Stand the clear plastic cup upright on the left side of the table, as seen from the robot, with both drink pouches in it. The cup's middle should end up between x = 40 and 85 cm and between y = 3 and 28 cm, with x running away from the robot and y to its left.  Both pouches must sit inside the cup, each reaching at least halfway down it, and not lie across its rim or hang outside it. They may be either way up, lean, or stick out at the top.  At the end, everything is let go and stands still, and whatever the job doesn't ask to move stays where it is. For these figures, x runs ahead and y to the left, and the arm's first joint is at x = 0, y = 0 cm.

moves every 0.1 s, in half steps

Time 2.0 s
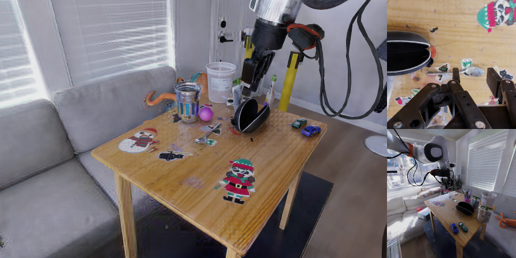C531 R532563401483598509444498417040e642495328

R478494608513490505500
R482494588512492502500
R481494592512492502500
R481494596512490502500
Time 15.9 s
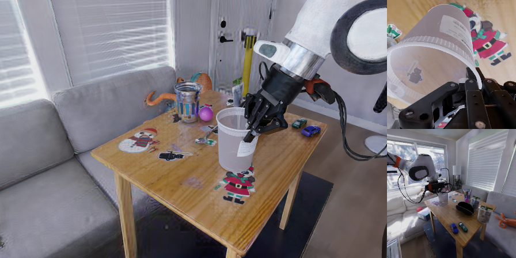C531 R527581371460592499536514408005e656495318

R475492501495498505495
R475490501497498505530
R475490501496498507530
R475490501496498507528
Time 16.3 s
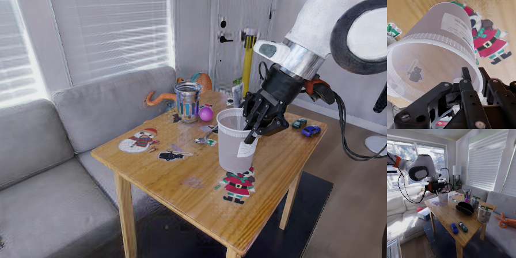C531 R526580371459591499536515408021e656495318

R479492502495498505518
R483494503498498502509
R487494504
R489494504
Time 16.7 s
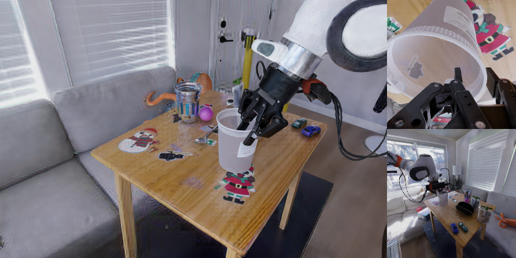C531 R525580371458591497536514408035e655495319

R495496503
hold
hold
R504500499
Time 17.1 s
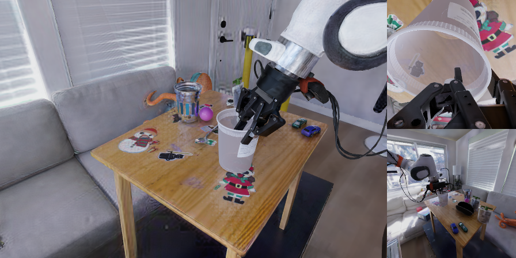C531 R523580371458591497536514408035e654495319

R504500499
R504500499
R504500499
R504500499
R504500499
R504500499
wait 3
R502452498503492496500
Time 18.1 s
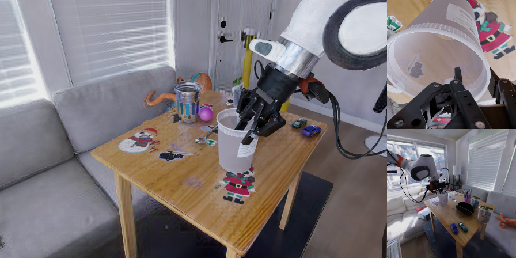C531 R524580371458591497537513408035e654495319

R502408498504484493500
R509374518506476489500
R517362538511472486500
R528402565511474486510
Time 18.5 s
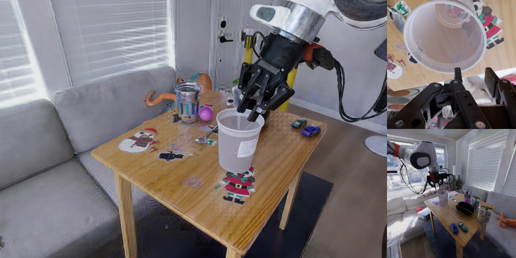C531 R525562372463593493548513413036e655495320

R534448584511476486510
R536488597509480485508
R532510602509482485500
R530518604509482485500
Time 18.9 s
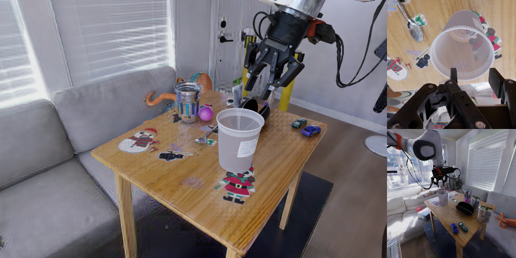C531 R532557385468595493558513420045e653495323

R530516604509482485500
R519512577506488489500
R519510577506488489500
R523510580506486489500
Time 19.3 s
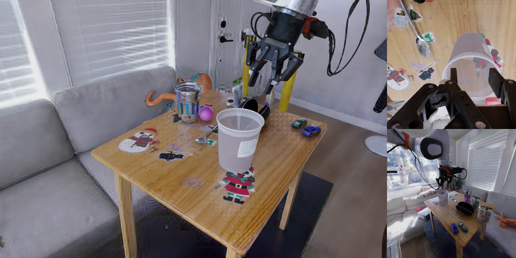C531 R536559395472596492564512424045e650494326

R530510592509484487500
R521508576506490489500
R523508580506488489500
R524510582508486489500
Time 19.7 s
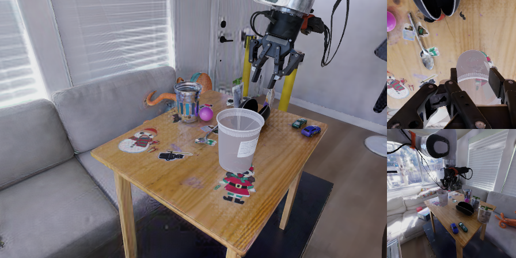C531 R541560406477597492570511430045e646495330

R530510594508484489500
R521510576506490491500
R523510578506490489500
R526510585507488487500
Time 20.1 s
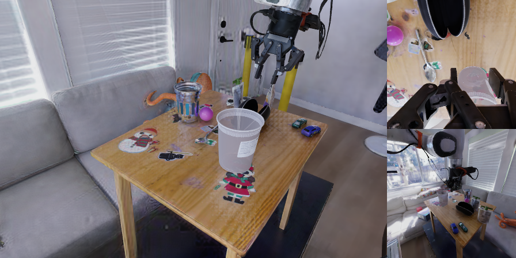C531 R546560416480598493575510435045e642495334

R532510596509484487500
R523510578506488489500
R523510580506488489500
R526510585506486489500
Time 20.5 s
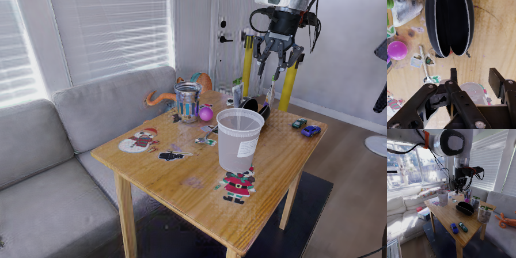C531 R550561427484599493580509441045e638496338

R532510596509484487500
R523510578506490489500
R525510580506490489500
R526510585506488489500
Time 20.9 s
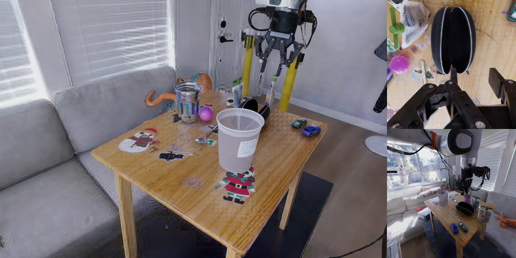C531 R554562436487599495583508445045e634497342

R532510596507484487500
R525510578506488489500
R524510582506488489500
R525510587506486489500
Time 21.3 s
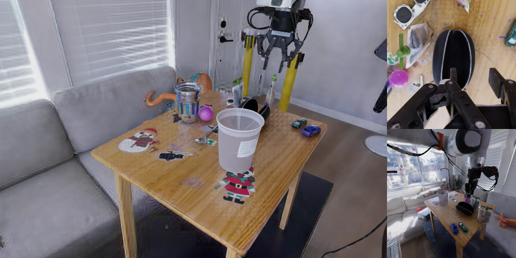C531 R559563447492600496588506453045e630499348

R532510596507484487500
R525510578506490489500
R523510576504490489500
R520510571504490491500
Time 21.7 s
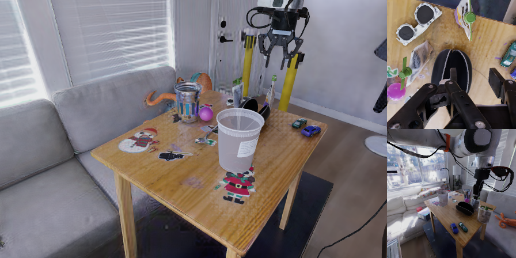C531 R564564457495600497591503459045e626502354

R521508569504490491500
R520508565506492491500
R517508558506494491500
R512506549504494493500
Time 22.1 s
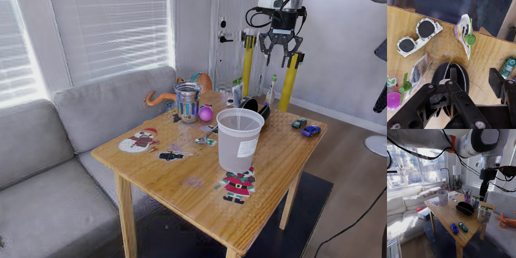C531 R566564463497600499593502462045e623505358

R510506543504496493500
R507506534503498495500
R508506532
R508506530
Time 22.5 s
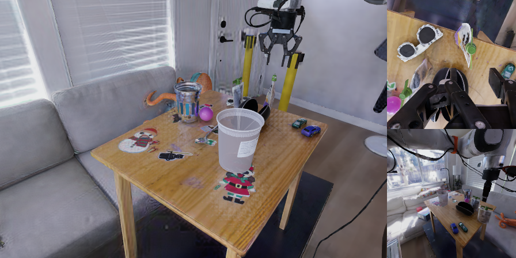C531 R567564467499600499593501464045e622506361

R510506533
R510506531
R509508528
R505508524
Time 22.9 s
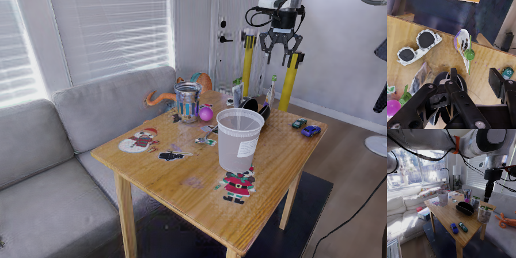C531 R569564469499600499594500465045e621507362

R502508519
R501506516
R501506515
R501506515
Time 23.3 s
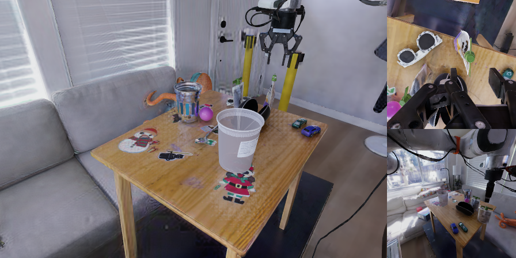C531 R569565470500600500593500464045e621508363

R502506513
R500504510
R499502506
hold
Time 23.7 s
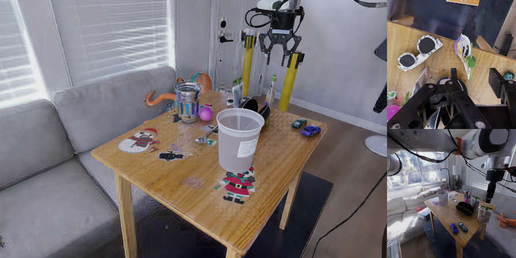C531 R569566472500600500593500464045e620509364

hold
hold
hold
hold
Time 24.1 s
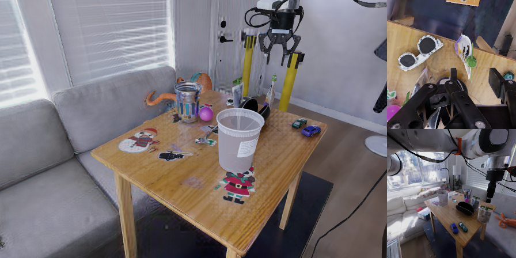C531 R569565472500600500593500464045e620509364

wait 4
R507522495
R513546495
R511566494
R509572496
R505564495
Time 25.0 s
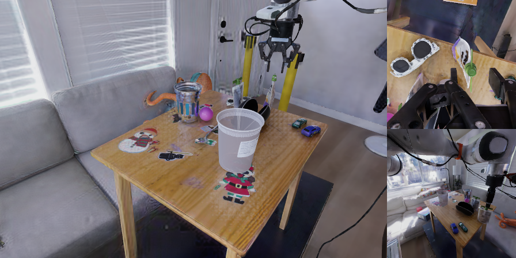C531 R570572472502600499593498464045e620509364

R504552493
R504542493
R504528493
R504522493
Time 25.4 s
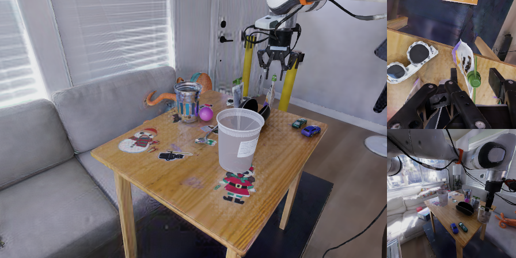C531 R570580472502600498593498464045e620509364

R502518492
R502518492
R502518492
R504516493
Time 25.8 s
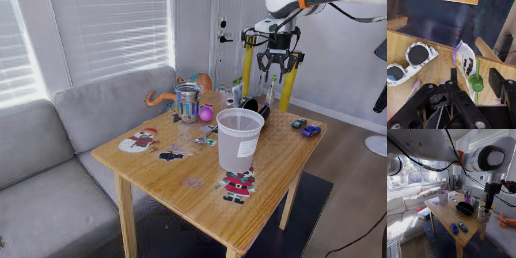C531 R570582472502600498593498464045e620509364

R504506493
R504498493
R504494493504498503460
R504496493504498503460
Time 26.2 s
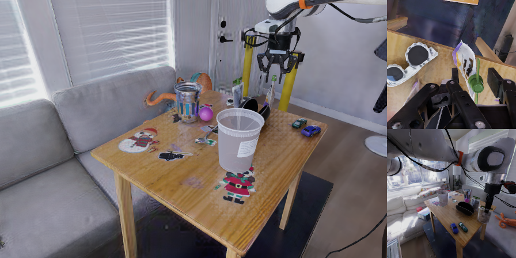C531 R570582472502600499593498464037e620509364

R504498493504498503460
R504500493504498503468
R504502493504498503478
R504502493504498503483
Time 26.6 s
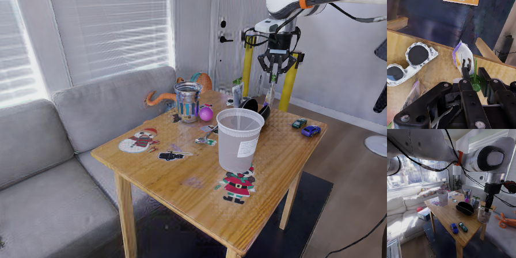C531 R570582472502600499593498464017e621508363

R504502493502498502483
R501502494502498502483
R501502496
hold
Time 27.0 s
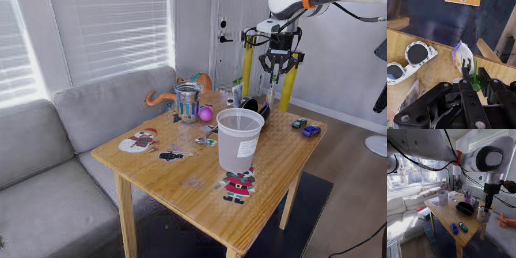C531 R571582471500600500594500465017e622507362

hold
hold
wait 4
R498454500
R500406500
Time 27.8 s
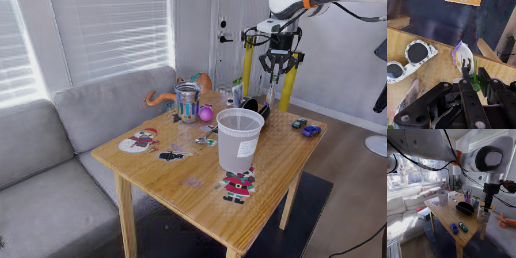C531 R570581471500600500594500465017e622507362

R500360500
R502330502500502500490
R498324491
R491332482
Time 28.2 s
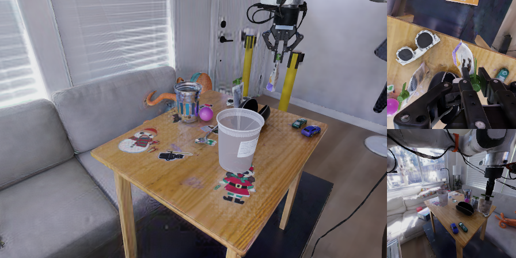C531 R570562469500600500594500466017e623507361

R473360452498508498490
R456386426498512498490
R448426414498514498490
R449450408499514496490
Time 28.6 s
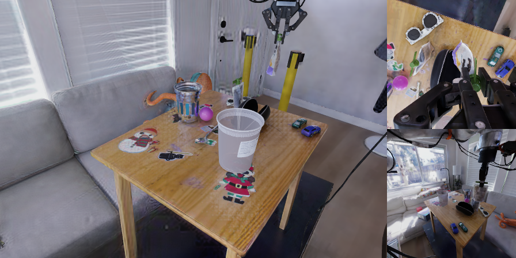C531 R565544460499600500593501464018e622506360

R459466408499512496490
R477480430498510498490
R482484429498510498490
R483484423498512498490
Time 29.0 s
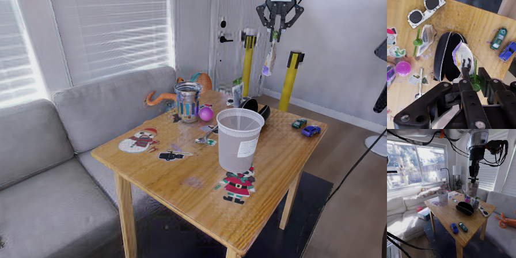C531 R557540448501600500592500461018e623503354

R477482412498512498490
R482484427498510498490
R481482423500510498490
R481482421500510498490
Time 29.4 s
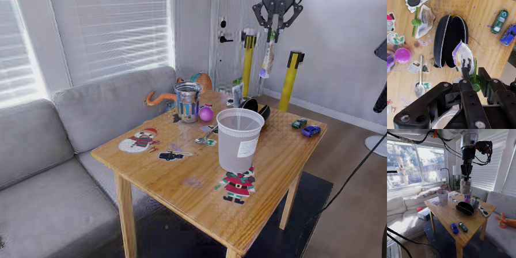C531 R552538437501600500591499459018e625501349

R477482414498512498490
R484484429500510500490
R484484429500510498490
R482484425500510498490
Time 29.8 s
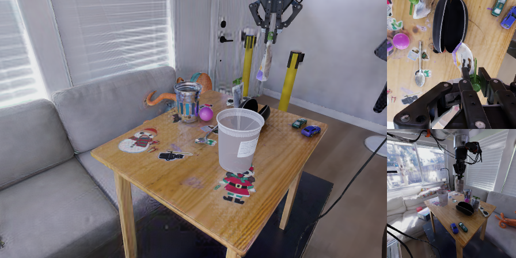C531 R548537426501600500590499457018e627499344

R476484418500512498490
R483486433500510498490
R484488429500510498490
R482490427498512498490
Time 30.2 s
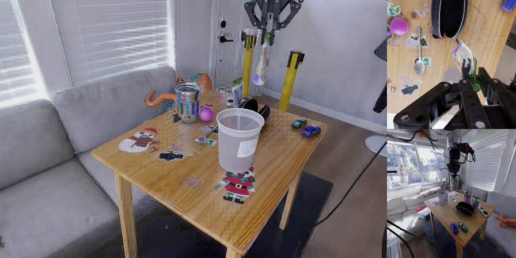C531 R543535415501600499589499455018e628498341

R476492418498512498490
R483492433500510498490
R481496431500510498490
R482498429500512498490
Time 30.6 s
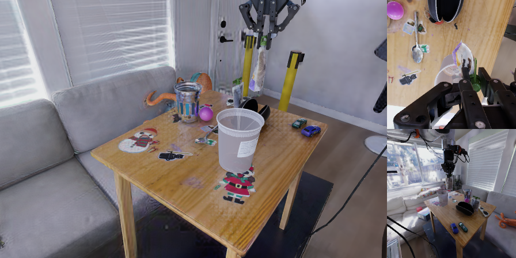C531 R538535405502600499588498453018e629497338

R475500422500512498490
R480500439500510500490
R481500443502510500490
R483502452502510500490
